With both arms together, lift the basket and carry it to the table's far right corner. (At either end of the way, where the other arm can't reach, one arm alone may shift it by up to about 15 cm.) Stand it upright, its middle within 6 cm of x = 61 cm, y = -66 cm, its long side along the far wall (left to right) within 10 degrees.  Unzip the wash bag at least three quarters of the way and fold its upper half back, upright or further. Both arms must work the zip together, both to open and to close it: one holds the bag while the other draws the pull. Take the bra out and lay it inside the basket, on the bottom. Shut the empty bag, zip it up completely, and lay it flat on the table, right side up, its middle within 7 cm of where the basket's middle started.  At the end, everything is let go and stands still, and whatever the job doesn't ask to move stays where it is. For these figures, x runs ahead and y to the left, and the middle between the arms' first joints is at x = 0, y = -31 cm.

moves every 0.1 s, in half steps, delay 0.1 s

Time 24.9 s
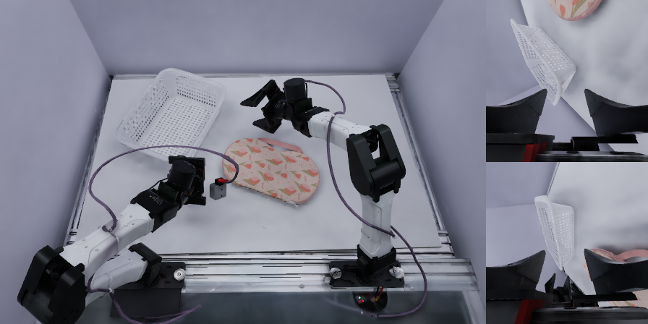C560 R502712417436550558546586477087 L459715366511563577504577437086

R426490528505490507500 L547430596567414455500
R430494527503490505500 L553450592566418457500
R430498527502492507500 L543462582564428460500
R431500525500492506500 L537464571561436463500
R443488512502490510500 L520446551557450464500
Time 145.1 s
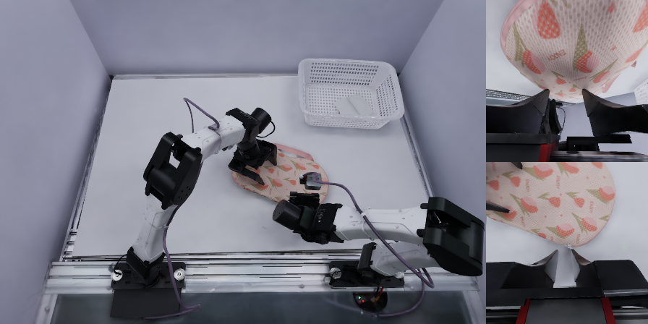C560 R541732338501571571600504495030 L519732367525597497552489585076

R518404463496500489500 L443580475489496535500
R558446478495478478509 L472534487494498516500
R589488497496458470509 L500486500500498500500
R606516512496438468517 L500468500
R598528515495422469511 L500450497
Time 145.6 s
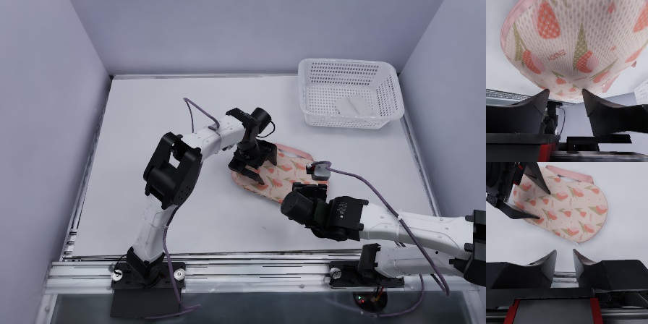C560 R544715339489567574599512504041 L519732367525597497552490585076

R569536512495408469517 L498434499
R550542509493398471511 L498426499
R539550504492390472518 L457452529504494517500
R530550499491386479511 L415478559508488533500
R521548497492382485517 L373502584514484549508
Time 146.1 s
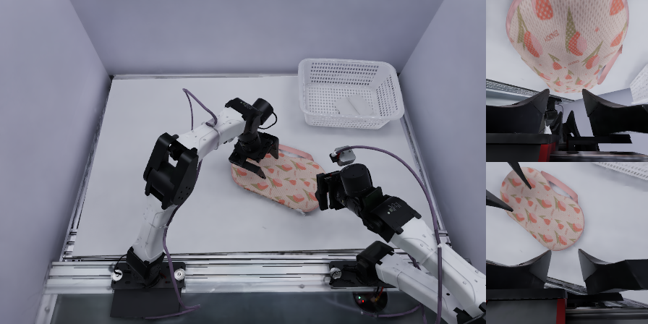C560 R564715349469568567591500542069 L515721373520598501549489586077

R512548495491378492510 L344522593512484560508
R502542491491384498514 L345526573508488562508
R492526491496392505508 L360516556506494558500
R483510486502410510509 L388506536505498546500
R480506477502428513500 L410500525503500539500
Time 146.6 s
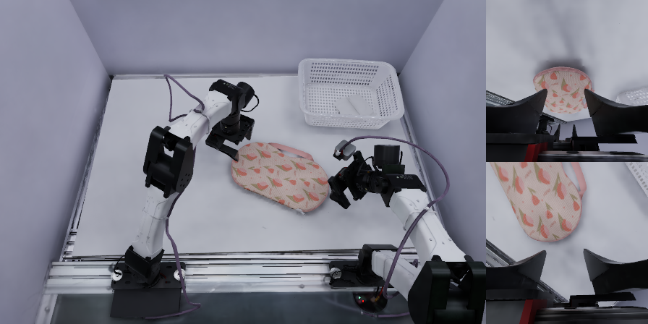C560 R572722353450575544564498577085 L494725388494600507543496590085

R475502471500448513500 L440498512502502528500
R473504467495464515500 L461498506502502520500
R470506464491476513500 L474500496500504513500
R472506465490482515500 L480498496499502510500
R473506467488486514500 L483498496498502509500
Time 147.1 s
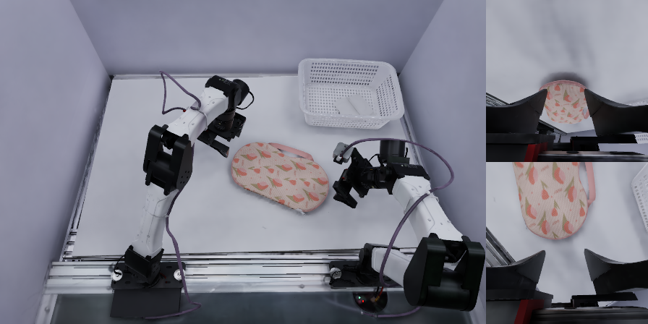C560 R572722354443573538550494587087 L488725390486599509543498590085

R475506468487488515500 L483498496498502509500
R478506471487490512500 L486498498499502507500
R483506477488494511500 L490498499
R489502485493496508500 L495498503
R495500493
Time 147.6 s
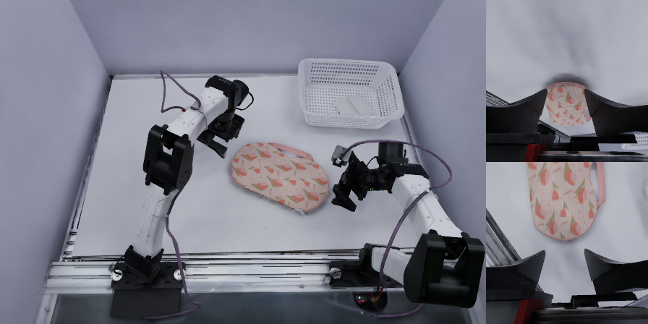C560 R569722350438572531545501589087 L486725389482598508544501590085

hold
hold
hold
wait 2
R503524500505502507500 L504524501
R504546501508502515500 L504546501
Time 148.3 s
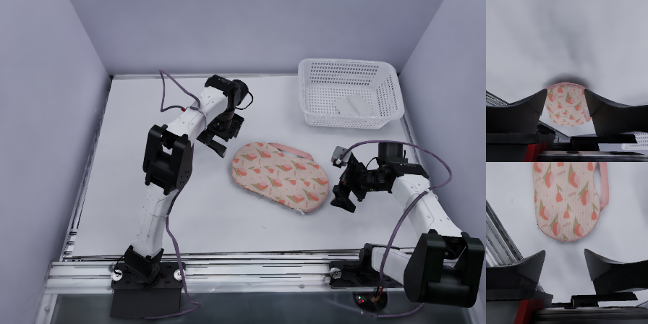C560 R568722350436571530544502590087 L486724389482598508544501590085

R504568498512502523500 L506568500502500501500
R502574501515498526500 L506584500
R490556512519496527500 L516570500
R482536521525496526500 L523556501
R472516526526496522500 L531538495504500501500
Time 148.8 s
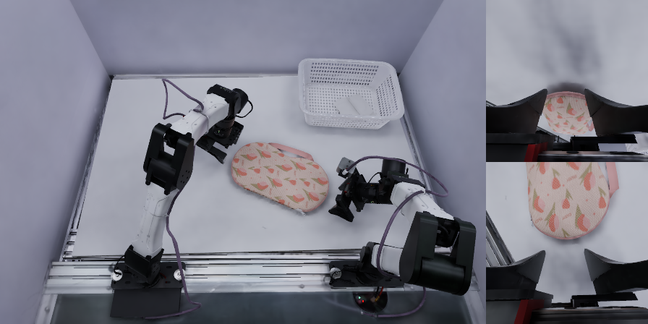C560 R569735348428560534547507588087 L486735389481598507544502590085

R468504528523496520500 L536526486
R465498528518498518500 L542520478
R461496524514498520500 L544516477500498503500
R468498512507500516500 L531514482
R478498507504500511500 L519512490
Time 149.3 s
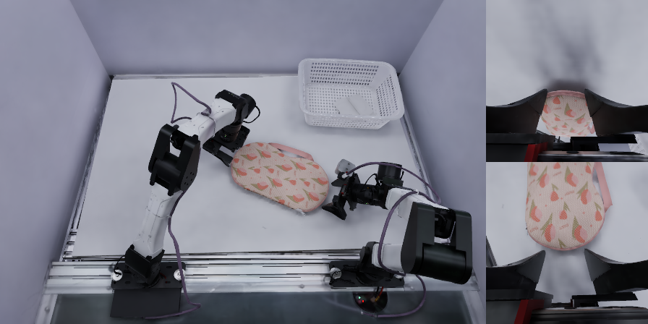C560 R564736352422549539545501589087 L491737387481598509545501589085

R478496507502502507500 L504506501502498501500
R470500504 L493502508
R455504503496504505500 L479502519503502503500
R446504511497508503500 L466502531503506503500
R431502522499514502500 L451502542503510503500
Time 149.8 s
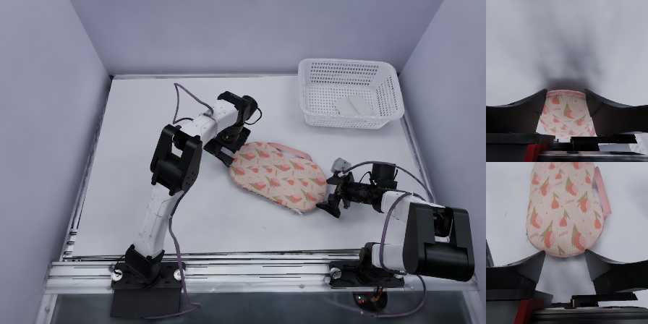C560 R559736354420546539544501590087 L488738388478597509545502589085

R417500532499518502500 L442502553504512501500
R408496545502524501500 L431502562505516504500
R402494559502530501500 L427502569506518505500
R400490564504534501500 L425500575509522508500
R399486572506536502500 L423502574512522510500
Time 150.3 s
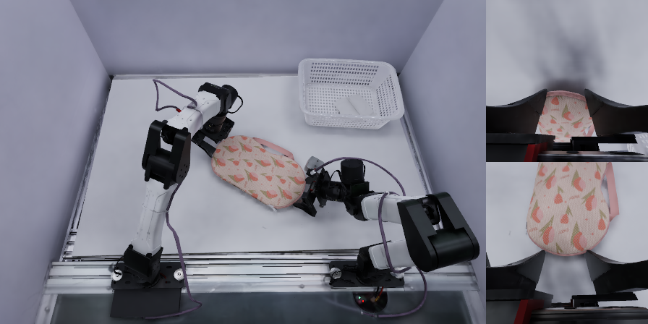C560 R539738356422549539545502589087 L473738400475596512550503587085

R397484575505538504500 L422500573512524513500
R395478579509538505500 L422500576515524516500
R393470582512538508500 L418498580517522520500
R390466582513538509500 L414498582519522521500
R389466581513538509500 L414498585520522520500
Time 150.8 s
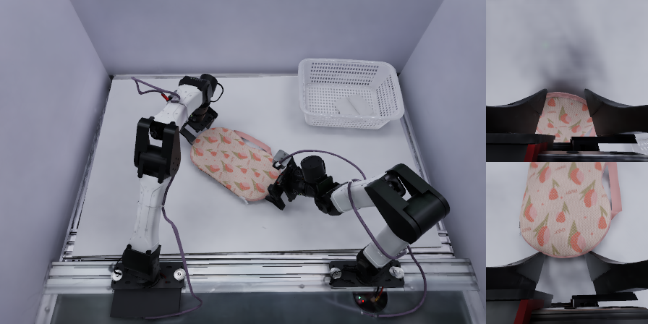C560 R519741363428553545554503584087 L456738412468593520558503581085

R387466580513536509500 L414498585520522520500
R387466577512536510500 L416498586520522517500
R387468574511536509500 L419498586520522517500
R386470571511534509500 L423498587521522518500
R386472568509534508500 L424498585521522518500
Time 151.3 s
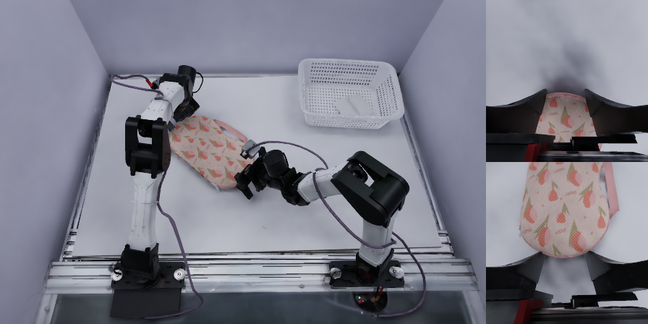C560 R496740373433551554563501578087 L436737425461586532566502575085

R386474566509534508500 L427498585521524518500
R386474563508534507500 L427498585524524518500
R386474563506534508500 L429500586524524518500
R387472561506534508500 L429500586524524518500
R397472559508532509500 L435504582523524517500
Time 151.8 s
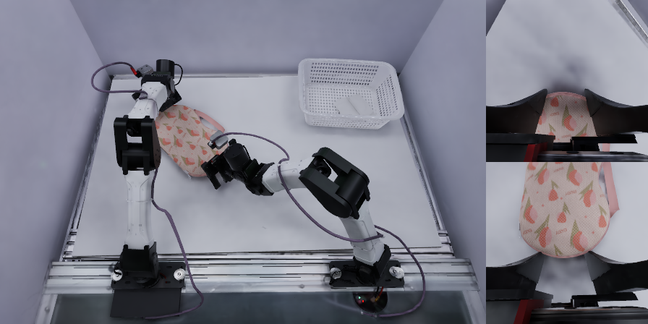C560 R473741381439552560570500571087 L418736439454576546572502569085

R405472556509532508500 L441506576521524515500
R421474549509528508500 L455508564518522513500
R434474546508528507500 L467510556515522510500
R455474538508524507500 L484512544510518506500
R469474534508524507500 L494512534507516504500
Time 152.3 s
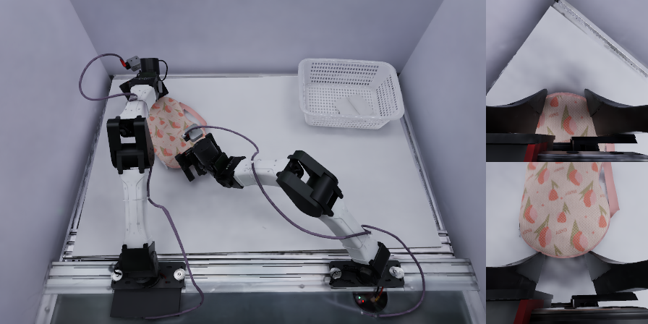C560 R456741388444552565576500566087 L405735450451566558577501564085

R485474527509520508500 L506514524504514501500
R493474523509518508500 L511516518503512500500
R501460514509518511500 L508500518506510500500
R506446508512518513500 L507484522510508498500
R511428499513518516500 L507456522514508499500
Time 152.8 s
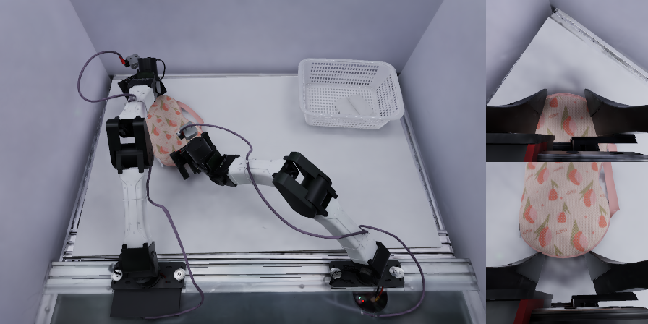C560 R455741388445552565577500564087 L405735451452564559579503561085

R518408492516516519500 L506426524521508500500
R517380483517514523500 L505396525527506499500
R513358479521512528500 L506364526533506499500
R506352481521512531500 L506344526535506499500
R503358484520512533500 L506332526538506498500
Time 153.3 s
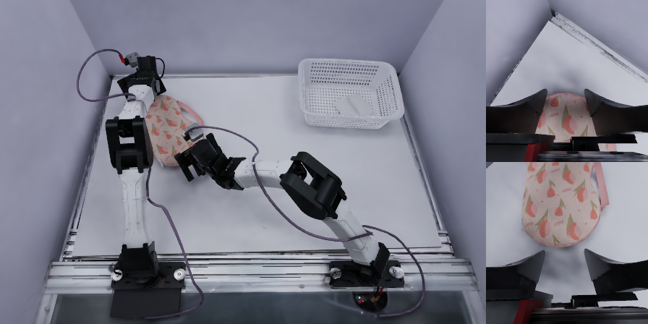C560 R460733383445548568578500563087 L405730452452562562579502561085

R502382491518514528500 L506348524535506499500
R505406494513514525500 L506370521531506498500
R504428498512512520500 L507398519527506499500
R503440500510512516500 L507414519524506497500
R500442503510512516500 L509418521523506498500
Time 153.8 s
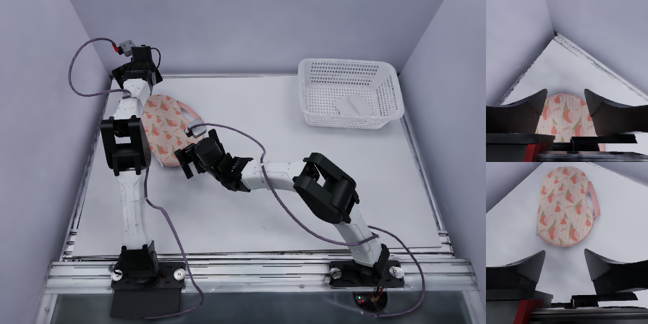C560 R460724382442543570578503563087 L404720452451558565579498561085

R499442504510512516500 L510418519523506498500
R499442504510512516500 L510418519523506498500
R497442503510512516500 L508420518523504498500
R497444503508510515500 L507422519523504498500
R497456503507508511500 L504436517520504498500
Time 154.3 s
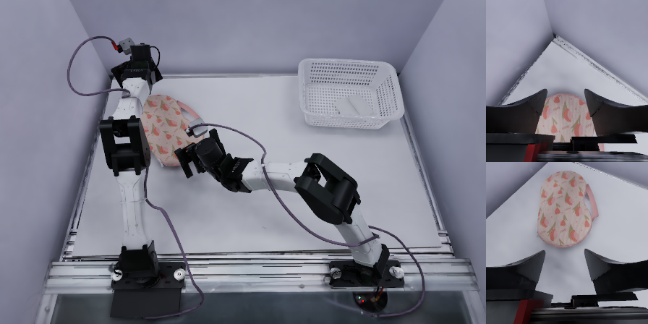C560 R460720382443538572580504560087 L405714453453555568580495560085

R502478504505504507500 L504462514514502499500
R505502504 L502494507
R504516501 L502518501
R503518500 L501526498494500500500
R500514500 L501528496493500499500
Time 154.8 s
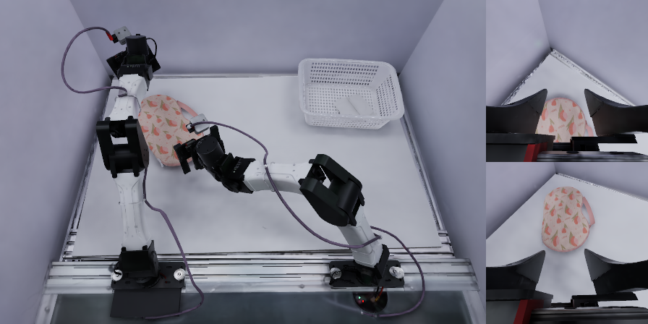C560 R460715382443534575581506559087 L405706456454549574581490558085

R500512500 L501526496493500499500
R502512501 L501526496493500499500
R500512500 L501526496493500499500
R500512500 L501526496493500499500
R500512500 L501524496493500499500
R500512500 L501524496493500499500
R500512500 L500522497
R500512500 L500520500
R500512500 L500514500
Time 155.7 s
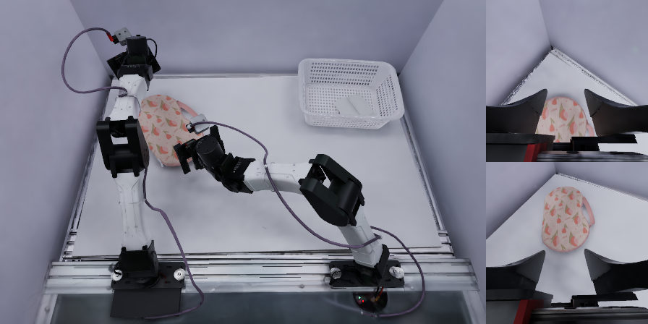C560 R460715382443534575581506559087 L405709455454551572581491558085

R502510501
R502510501 L500490503
R502506501 L499486504
R502504501 L499486504
L499486504
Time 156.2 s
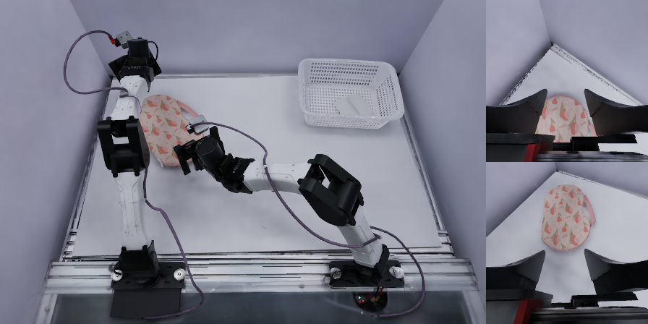C560 R460716382443535574580506559087 L405711455454553571581492558085

L500488503
L499492502
L499494502
L499494502
L500494500
L500496500
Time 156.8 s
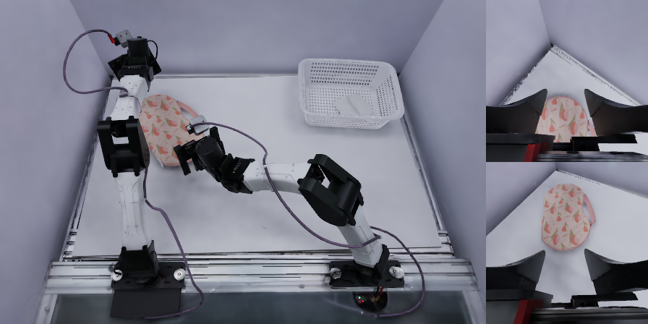C560 R460717382443535574580506559087 L405710455454552572581492558085

hold
hold
hold
hold
hold
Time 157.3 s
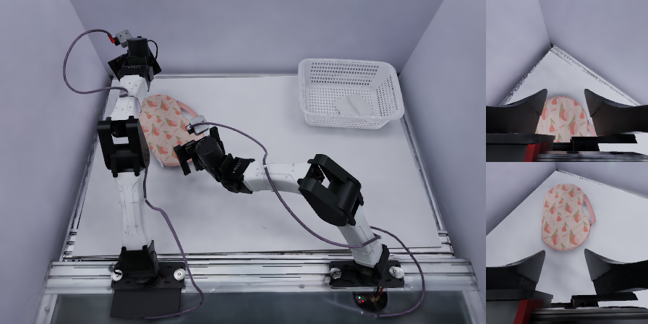C560 R460717382443535574580506559087 L405710455454552572581492558085

hold
hold
hold
hold
hold
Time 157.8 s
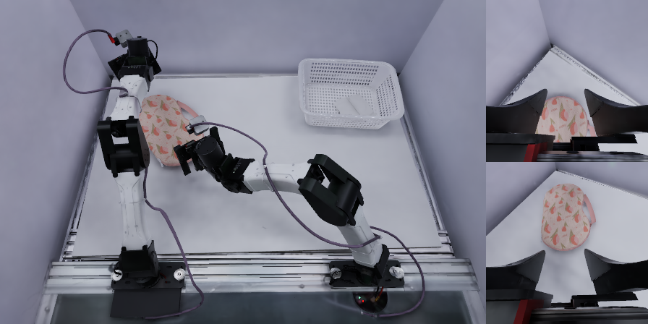C560 R460717382443535574580506559087 L405710455454552572581492558085

done
